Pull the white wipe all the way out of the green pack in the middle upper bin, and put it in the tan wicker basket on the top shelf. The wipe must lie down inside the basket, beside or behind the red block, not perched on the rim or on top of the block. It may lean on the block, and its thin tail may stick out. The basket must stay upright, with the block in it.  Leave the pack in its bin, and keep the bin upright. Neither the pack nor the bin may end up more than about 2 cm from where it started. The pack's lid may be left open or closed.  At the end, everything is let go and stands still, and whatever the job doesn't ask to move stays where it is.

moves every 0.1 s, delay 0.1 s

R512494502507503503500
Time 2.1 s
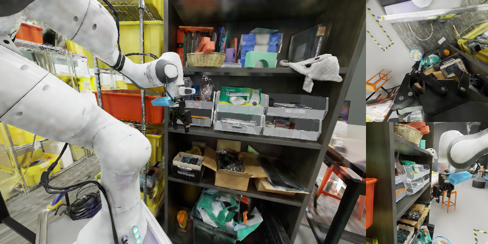C516 R502564401516598494439515578088e422476309

R524488505513506507500
R534483507519508510500
R540480509522508511500
R543478510523508511500
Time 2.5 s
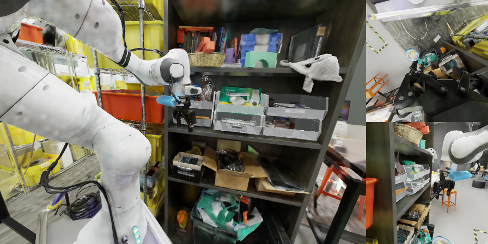C516 R509561402509599508444499583088e424475308

R544477511523509511500
R545477512523509511500
R545477512522509511500
R546478512522508511500
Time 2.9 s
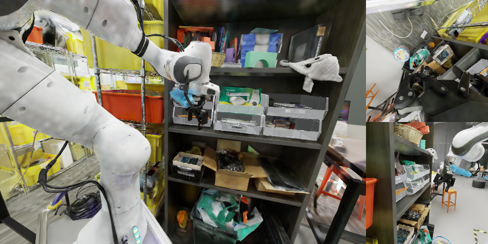C516 R519555404500596528453475585088e429473308

R546478512522508511500
R546478513522508511500
R545477514522508511500
R545477515522508510500
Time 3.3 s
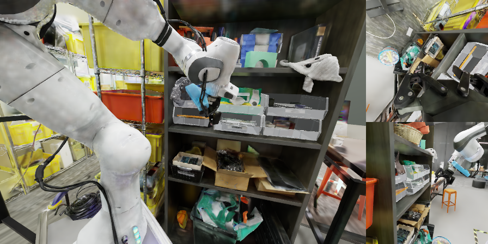C516 R531549406492587549466451581088e437470310

R546477515522508510500
R546477514522508510500
R546477514522508509500
R542477513522508508500
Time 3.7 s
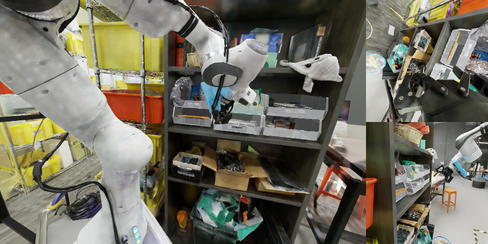C516 R543543410489572569481431570088e446468311

R538477513523508506500
R532478513523509504495
R528478513523509502495
R525479512523511500492
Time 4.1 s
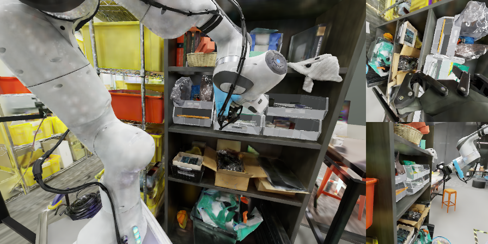C516 R554537414493550586495414550083e454467313

R524479512523512498500
R523481511523513497493
R520484510523513497500
R519484508523513497494
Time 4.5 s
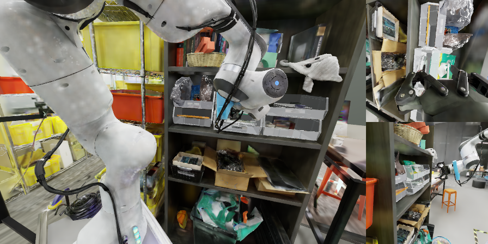C516 R561531418505528596499404528076e457467312

R519484507522514498500
R519484507522514498494
R519484507522514498500
R514489505515509498500
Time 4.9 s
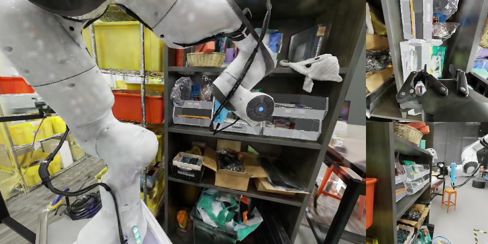C516 R567526420519505598501400505069e460467311

R508494503509505498500
R504495501505502498500
R503495500503501498500
R502495500503500498500
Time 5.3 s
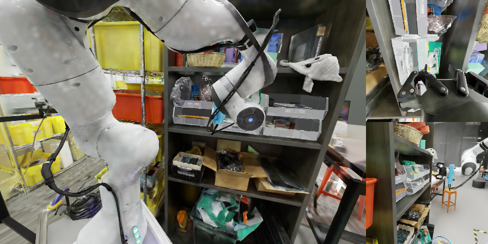C516 R568525421523500597501400499069e462467311

R501495500503500498500
R501496500
R501498500
hold
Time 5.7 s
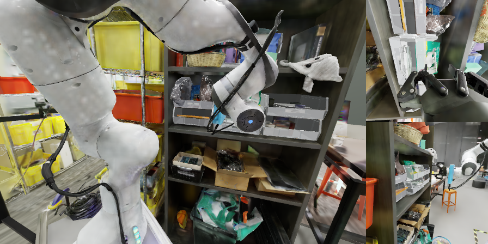C516 R568524421523497597499400497069e462468311

hold
hold
hold
R500500512501507500477
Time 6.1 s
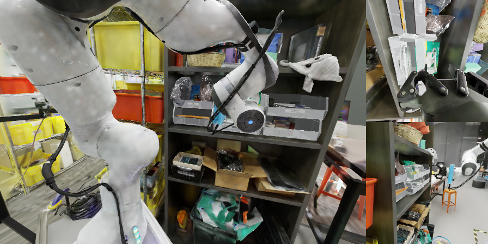C516 R568524421523496597499400497069e462468311

R499501524503514500477
R497504534502517501479
R495507537500515501489
R496508526498510501500
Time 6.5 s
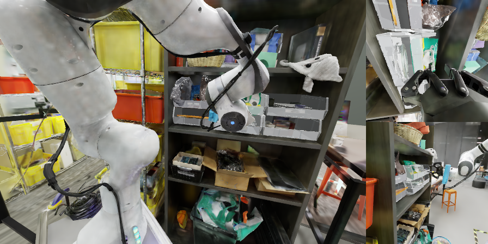C516 R569522429537490592498401490046e463467313

R500507519497507501500
R504505515498506501500
R506502514498506501500
R504502512497504501500
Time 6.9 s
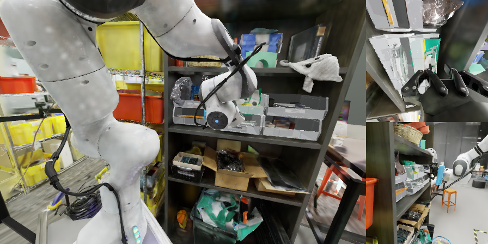C516 R568524434543489590497401489046e464466317

R504502513497502501494
R504502511497501501494
R505501511497501501494
R505501512497501501500
